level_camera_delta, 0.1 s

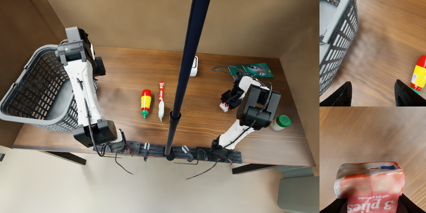R 420 824 443, 5 100 0, 56 -3 -83, 45. L -271 554 455, -15 89 44, 94 0 33, 46. Camera 881, 2 88 47, 100 -2 0

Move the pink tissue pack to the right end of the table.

R539484484503517498455 L500500500500500500501
